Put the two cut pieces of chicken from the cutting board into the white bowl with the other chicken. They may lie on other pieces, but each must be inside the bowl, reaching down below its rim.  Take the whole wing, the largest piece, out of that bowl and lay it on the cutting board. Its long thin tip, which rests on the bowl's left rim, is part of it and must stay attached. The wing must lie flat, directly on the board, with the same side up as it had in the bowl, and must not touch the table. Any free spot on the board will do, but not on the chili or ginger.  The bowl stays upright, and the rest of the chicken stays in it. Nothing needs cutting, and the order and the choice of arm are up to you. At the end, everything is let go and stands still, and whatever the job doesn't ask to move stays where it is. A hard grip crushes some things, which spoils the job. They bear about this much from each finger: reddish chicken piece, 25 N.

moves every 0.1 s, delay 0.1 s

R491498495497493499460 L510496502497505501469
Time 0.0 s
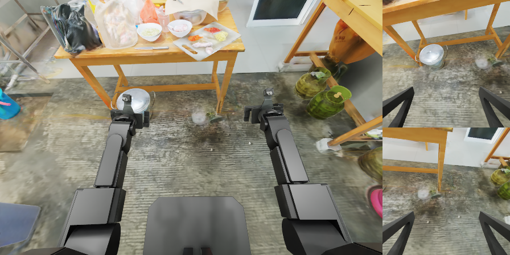C560 R572625354506553584599486501099e583602237 L434630347487557581599515505099e434603231

R482496491494486497460 L520488507495509502469
R480490489495484495472 L527480511494512503480
R481489489495484495493 L530472517495514504500
R477490489494482496500 L531468520497514504500
R478490489495482496500 L530472516496514504500
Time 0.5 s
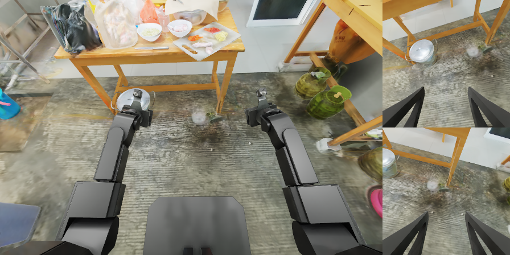C560 R563624349489563577595484526056e588601237 L445628348499568573597517486066e432601236

R480489491495483495500 L531476514494514504500
R479488492495483495500 L530475515494514504500
R477486493496483496500 L530474516495514503500
R479487492496483496500 L529477515494514504500
R478489491495483496500 L529480513493513504500
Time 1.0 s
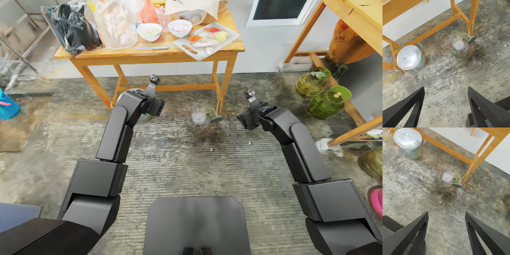C560 R550622341470574561580484558056e596597242 L463618353514579560588517456066e431597252

R479489492495483495500 L529482514493513504500
R478488492495483496500 L531483513492514503500
R479489492495483496500 L533483513492514503500
R480490492495483495500 L535483513493513503500
R480492492495483495500 L537484512492513503500
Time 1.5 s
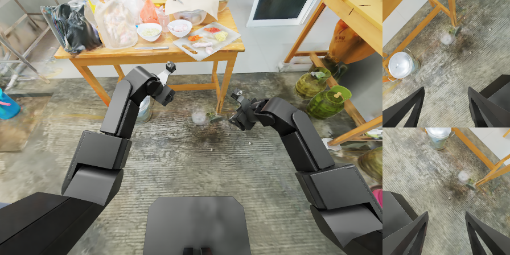C560 R540618335460581542560488579056e599593250 L473611357520587545576515437066e431591266

R481493492495484496500 L524490508495508502500
R482496491493484495500 L511495506e497489514
R491500496496491496500 L503500501e491493506
R492499499497492497500e508486520 L498502501
R490500494495490497500e509484522 L494500504
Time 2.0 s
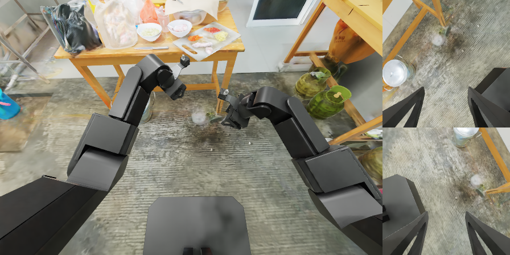C560 R529614330454586523536494593056e599589261 L482608359524590537569512428066e434586275

R492499496496489495500 L497499503
R496499499498494497500 L499498503
R496502498498496497500 L499498503e489492506
R495502497497495498500e509484516 Le488491506
R494500498498494498500e511480520 L496501500
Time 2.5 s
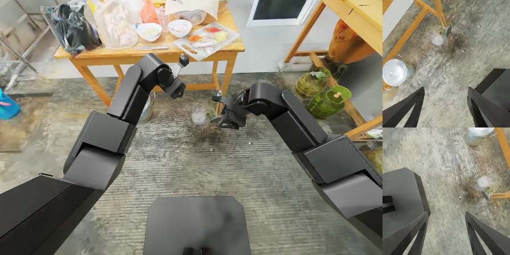C560 R524614326454588512524499597056e601584267 L482608360523590537569512428066e432585276

R502500500499494495500
R499500498498496497500 L503500499
R496502498497495498500 L502500499
R497501499498496499500e507483516 L503500499e490493504
R500501503e508484513 L502501499e490493504
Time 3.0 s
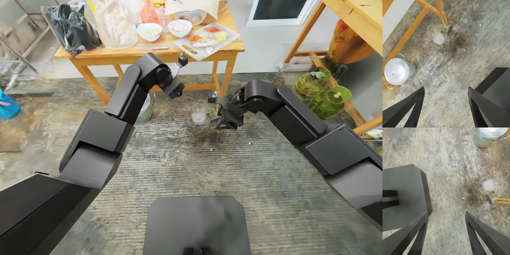C560 R523613325455589506516501599056e603579273 L482608360523590537569511429066e430584277

R506501501501499496500 L496499501
R505501501 L497496502
L500497501
L500497502
L499499501
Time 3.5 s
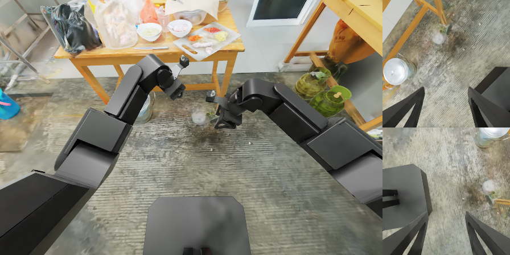C560 R523613326457590506515501599056e604576276 L482608360522590537569512428066e429582278

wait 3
L501501499
hold
hold
B505500500
B510500500
B515500500
B519501500
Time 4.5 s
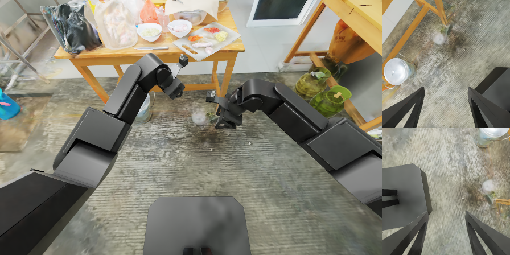C560 R523613326457590506515500599056e604576277 L482608360523590537569512429066e428582278

B521501500
B521501500
B521501500
B521501500
B521501500
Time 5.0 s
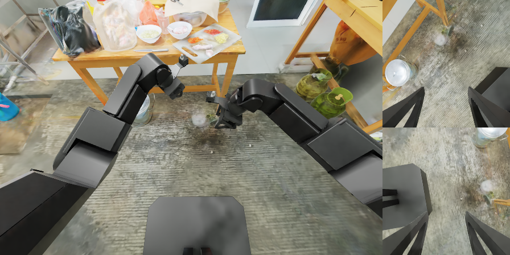C559 R523612328457590507518500598056e604575276 L483607363524590536567512427066e427581283

B521501500
B521501500
B521501500
B521501500
B521501500
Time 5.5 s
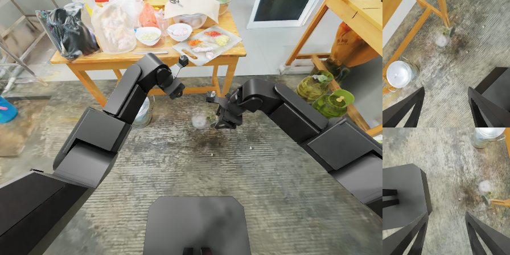C560 R521620322457590507517500598056e602583270 L481615357523590537567512427066e425589276

B521501500
B521501500
B521501500
B521501500
B521501501
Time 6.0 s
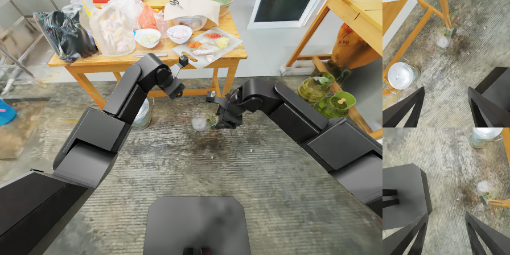C560 R523616323457590507517500598056e604580271 L483611358523590537567512427066e428585278

B521501500
B521501500
B520502500
B520502500
B520502500
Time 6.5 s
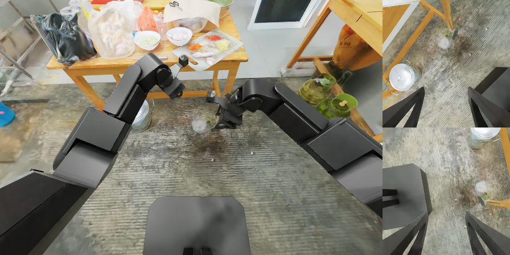C560 R525614324457590507517500599056e606577272 L485609359523590537567512427066e429583278

B521501500
B521501500
B521501500
B521501500
B521501500
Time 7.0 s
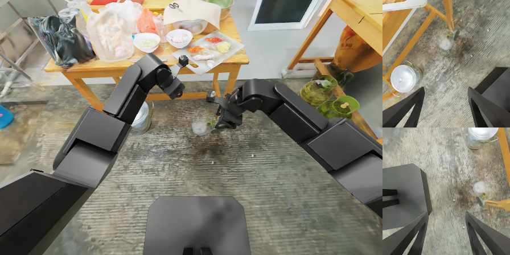C560 R522618324457590507516500599056e603581274 L481613359523590537568512428066e427587277

B521501500
B521501500
B521501500
B521501500
B521501500
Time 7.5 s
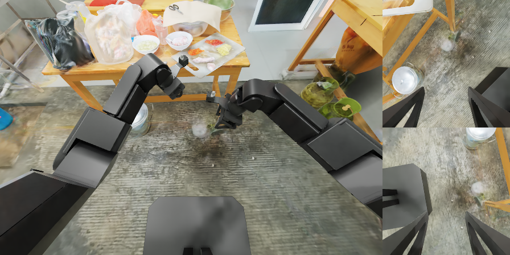C560 R525617322457590507517500598056e606581270 L485612357523590537567512427066e429586277

B521501500
B521501500
B521501500
B521502500
B521502500
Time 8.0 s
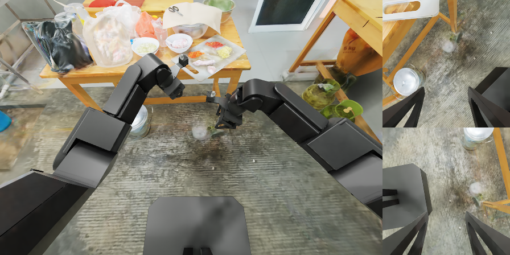C560 R526613324457590508518500598056e606576271 L486608360524590536566512426066e429582279

B521502500
B521501500
B521501500
B521501500
B521501500
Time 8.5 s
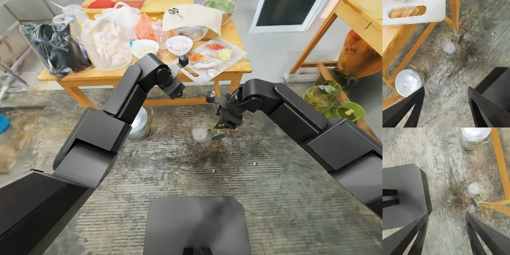C560 R523617326457590507518500598056e603580274 L483612361524590536567512427066e427586281

B521501500
B521501500
B521501500
B521501500
B521501500
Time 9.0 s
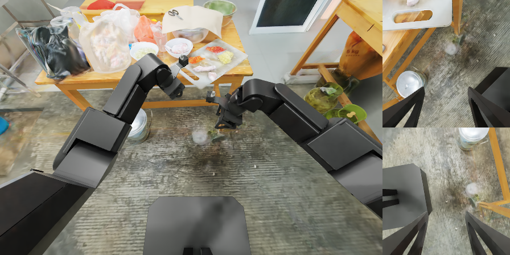C560 R525615327457590507517500598056e605579275 L484611362523590537567512427066e429585281

B521501500
B521501500
B521501500
B521502500
B521502500
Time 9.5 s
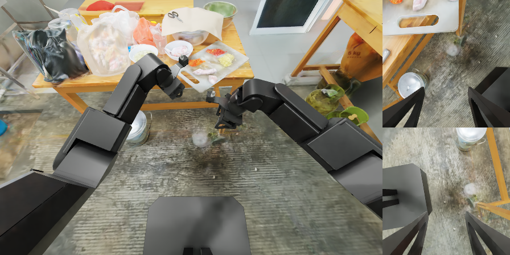C560 R524615328457590507516500599056e605579277 L483611363523590537568512427066e429585282

B520502500
B521501500
B521501500
B521501500
B521501500
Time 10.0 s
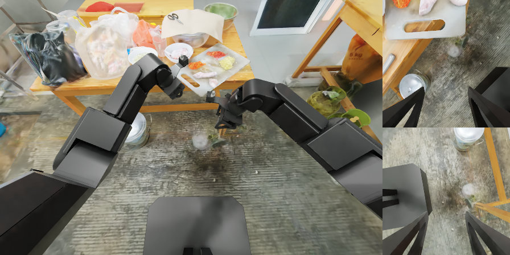C560 R524617325457590507517500598056e604580273 L484612360523590537567512427066e428586280

B521501500
B521501500
B521501500
B521501500
B521501500
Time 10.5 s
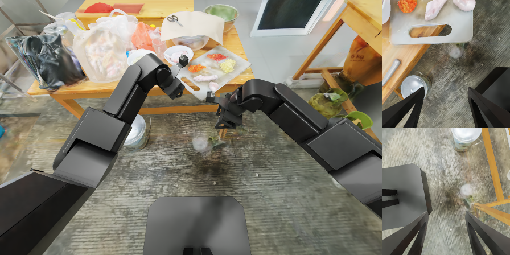C560 R524617325457590507517500599056e605580274 L484612360523590537567512427066e428586280

B521501500
B521501500
B521501500
B521502500
B521502500
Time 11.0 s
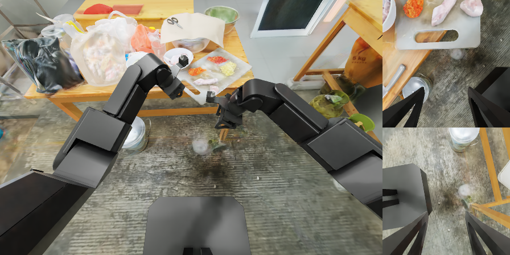C561 R522617323457590507517500599056e603580272 L482612358523590537568512427066e427586277

B520502500
B520501500
B520501500
B521501500
B521501500
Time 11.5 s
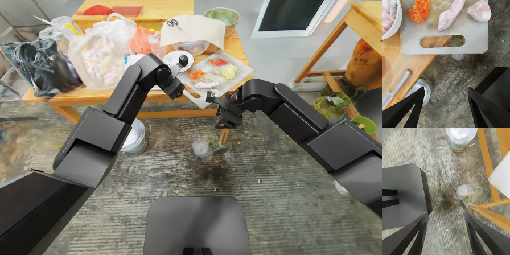C560 R522616328457590507517500599056e603579277 L482611363523590537567512427066e426585283

B521501500
B521501500
B521501500
B521501500
B521501500
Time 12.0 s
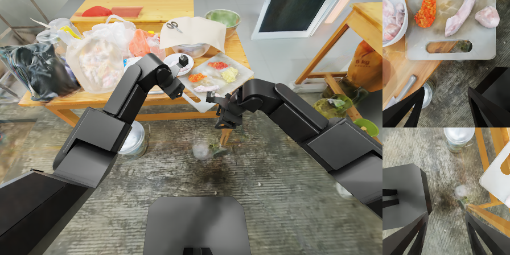C560 R524619329457590507516500599056e605582278 L484614364523590537568512428066e429588283

B521501500
B521501500
B521501500
B521501500
B521502500
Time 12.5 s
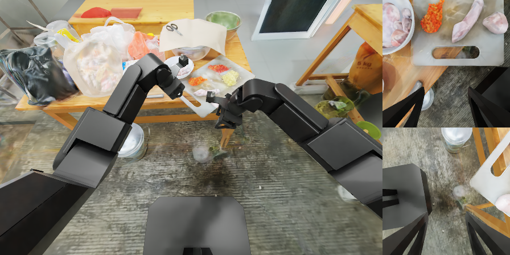C560 R523618324457590507517500598056e603581272 L483613359523590537567512427066e427587278

B521502501
B521502500
B521501500
B521501500
B521501500
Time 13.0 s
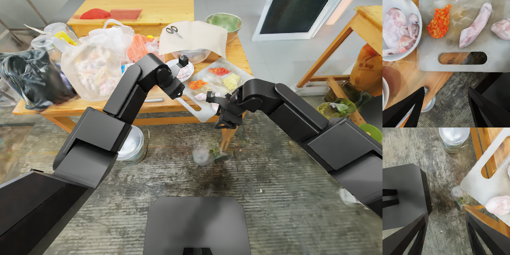C560 R522617323457590507517500599056e602581271 L482613358523590537567512427066e426587277

B521501500
B521501500
B521501500
B521501500
B521501500
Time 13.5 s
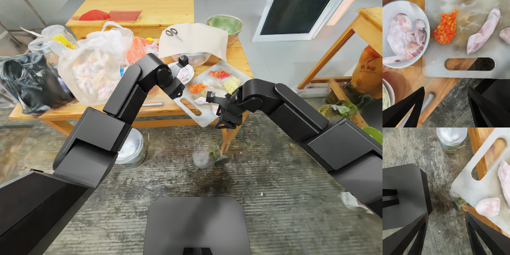C560 R521617326457590508518500598056e601580273 L481612361524590536566512426066e425586281

B521501500
B521501500
B521501500
B521501500
B521502500
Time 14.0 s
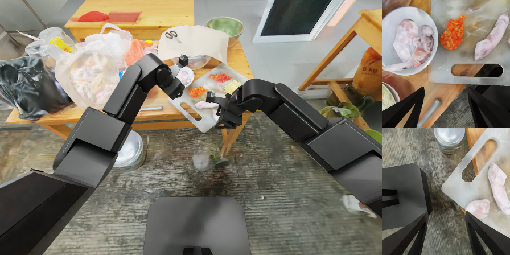C559 R523616325457590506515500599056e604579275 L482611359523590537569512428066e428585277

B521502500
B521502500
B521501500
B521501500
B521501500
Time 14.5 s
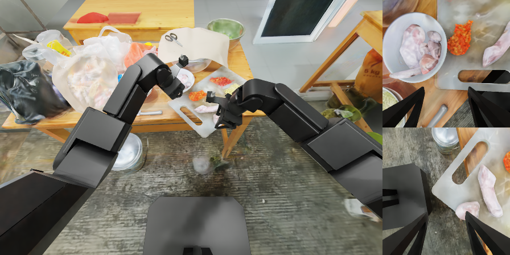C560 R526617324457590507517500599056e607580273 L486612359523590537568512427066e431586278

B521501500
B521501500
B521501500
B521501500
B521501500
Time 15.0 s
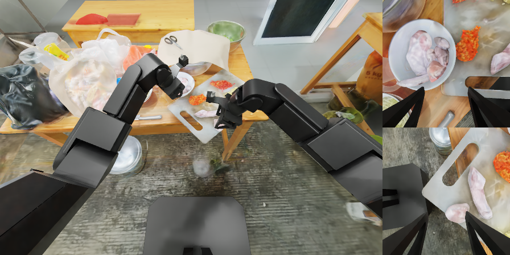C560 R520620324457590507517500599056e600583273 L479615359523590537567512427066e424589278

B521501500
B520501500
B520501500
B520501500
B521501500
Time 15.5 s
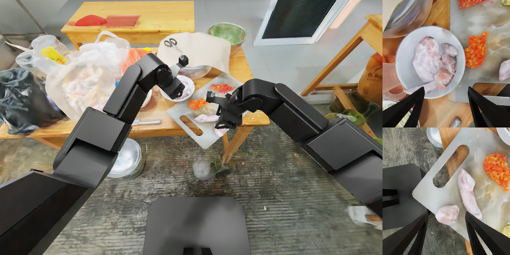C560 R524617329457590507517500599056e604580277 L484612364523590537567512427066e428586283

B521502500
B521502500
B521502500
B521501500
B521501500
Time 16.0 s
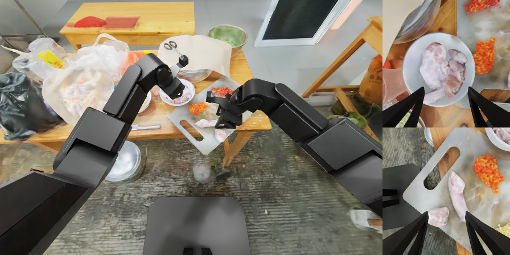C560 R527616324457590508518500598056e607579271 L487611359524590536566512426066e431585279

B521501500
B521501500
B516501500
B511501500
B506501500
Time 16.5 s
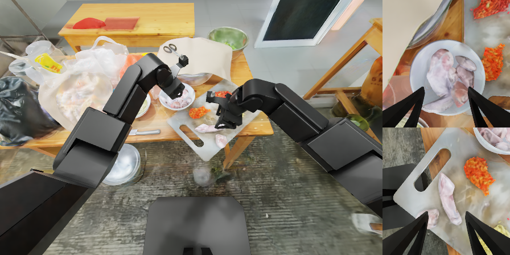C560 R526617324457590507518500598056e606580272 L486612359524590536567512427066e430586278

hold
hold
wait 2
R494504500 L505502509500501500500
R489508500 L510503519500502500500
R487512500499501500500 L512506523499503500500
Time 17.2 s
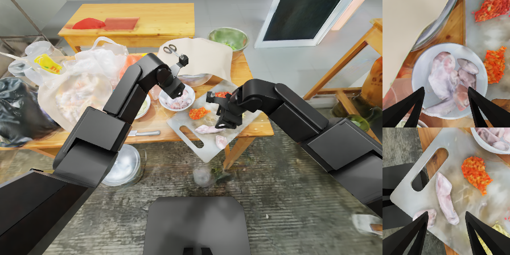C560 R522615326458590509518499598056e602578273 L482610362524590537567512426066e426583281

R485517498e492501506 L515507522500503500500
R490520497498501500500e495500505 L514514515499503500500
R496521498 L511519510498503500500
R498519502499502499500 L507523506498503501500
R497519500 L506523503
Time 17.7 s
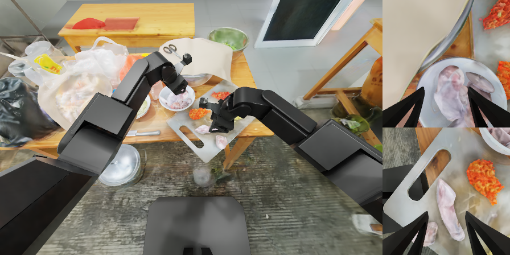C560 R517622326458590509519500598056e599580274 L485616371527589536563512424066e429579288

R497515498 L506517501
R499514496 L507514500
R500512498 L508512500
R499512497 L508512499
R499511497 L507511499
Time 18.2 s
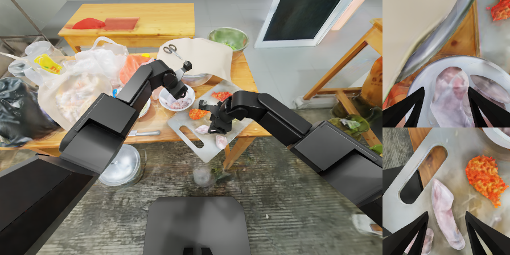C560 R517627327458590509521500598056e597581274 L485624372527590536563512423066e430578289

R499510497 L507510499
R499510498 L507510498
R499510497 L507510498
R499509496 L507508498
R499508496 L506507497
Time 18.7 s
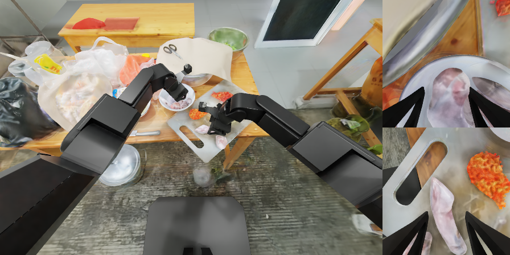C560 R517630327458590509521500598056e597581274 L485627372526590536563512423066e431578289

R499508497 L507506498
R499507497 L507504498
R498506497 L507504498
R498505497 L507504497
R498505497 L507505497
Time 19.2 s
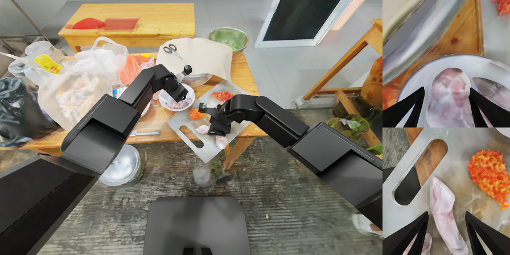C560 R517630326458590509521500598056e597581274 L485628372527589536563512423066e431578289

R499505497 L507504497
R499505497 L506504498
R499503498 L503501499
hold
hold
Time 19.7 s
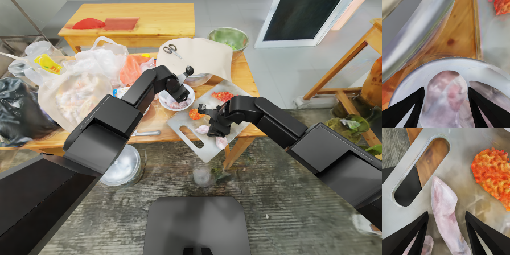C560 R516632326458590508521501598056e596582274 L487629372527590535562512423066e432578289

hold
R500501500 L501500499
L502500498
L502499499
L502497501
R500501500500500500491 L502497501501501500491
R500501500500500500491 L502497501501500500491
R500500500500500500482 L501498500501500500482
R500500500500500500482 L502498500501500499482
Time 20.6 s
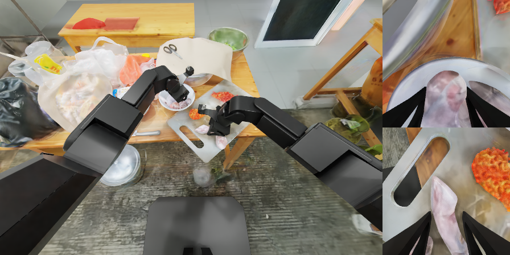C560 R516632326458590508521501598041e596582274 L487629371526590535562512422052e432578289

R500500500500500500482 L501497501501500499482
R500500500500500500482 L501497501500500500482
R500500500500500500483 L501497501500500500491
R500500500500500500484 L501498500500500499491
R500500500500500500491 L501499500500500499491
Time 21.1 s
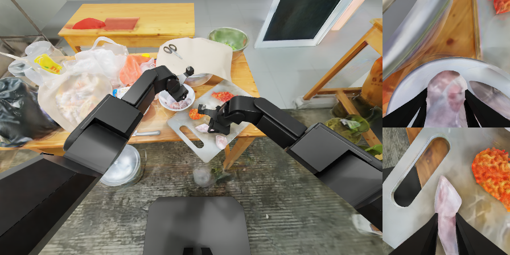C560 R516632326458590508521501598024e596582274 L487629371526590535562512422049e432578289

R500500500500500500491
R501488500500500500491
R503475500
R504463504
R506456510503500502490
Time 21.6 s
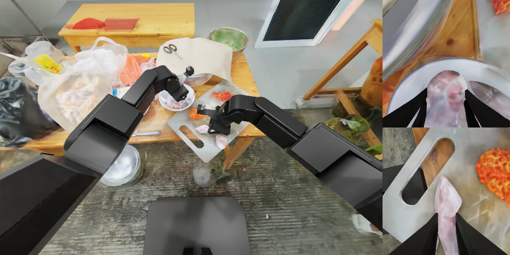C560 R516628323459591504520504598024e597581275 L487629371526590535562512422049e432578289

R512460522504500501490 L497493502500503500490
R513466526504500501490 L494486504500506500490
R517478531 L492483504500508500490
R522488537e508474520 L491480506501507501490
R520494530e508478516 L488486507501503501490
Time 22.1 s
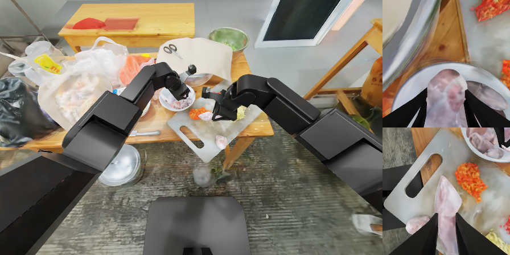C560 R520615334456590507519502598024e599574280 L489624370532590531552510415049e432577291

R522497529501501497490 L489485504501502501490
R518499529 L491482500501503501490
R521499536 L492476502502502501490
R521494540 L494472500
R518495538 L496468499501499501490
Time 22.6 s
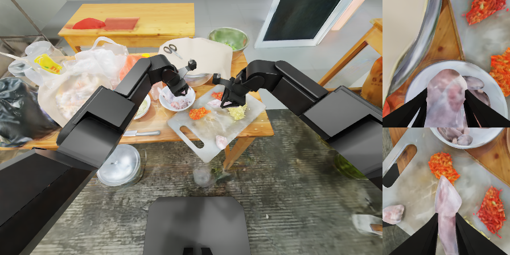C560 R530614348458590508518500598024e599565288 L489617368532591528548510413048e430575291

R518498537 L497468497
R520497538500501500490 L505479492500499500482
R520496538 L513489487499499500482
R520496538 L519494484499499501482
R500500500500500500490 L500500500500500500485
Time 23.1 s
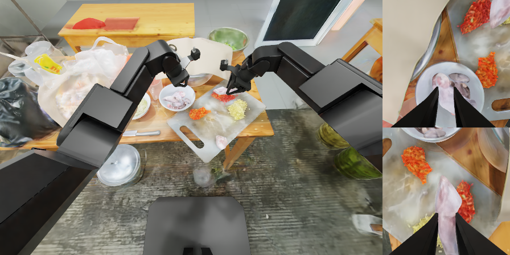C560 R538614365457590508516499599024e594557297 L493605365529591529550512414016e430576291

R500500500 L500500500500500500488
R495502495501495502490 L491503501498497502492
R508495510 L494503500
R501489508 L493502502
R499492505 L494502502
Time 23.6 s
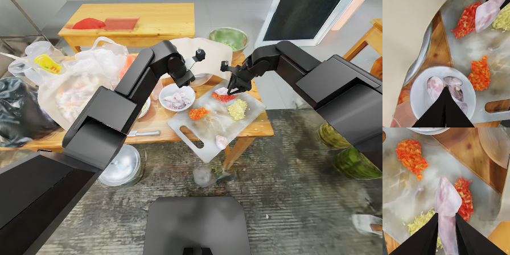C560 R538616363459591506515500599023e592555299 L495606364530591528548511413000e432577291

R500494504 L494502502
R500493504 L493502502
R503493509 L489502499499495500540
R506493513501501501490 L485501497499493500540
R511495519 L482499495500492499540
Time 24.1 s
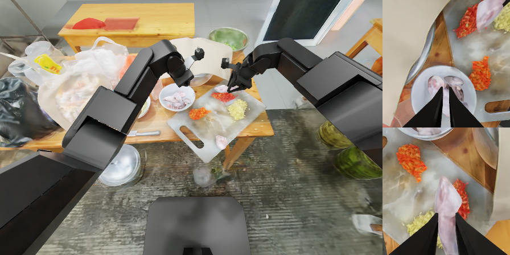C560 R538614366457590507516499599023e592553300 L494605365529591529551511415019e432577290

R510497519499502500490 L483503492499492498540
R507498514499503499490 L488504493499495499538e484499494
R507500510 L489501495499495499524e482495497
R507502508 L486502495500496503509
R508502509 L491500495500496500500
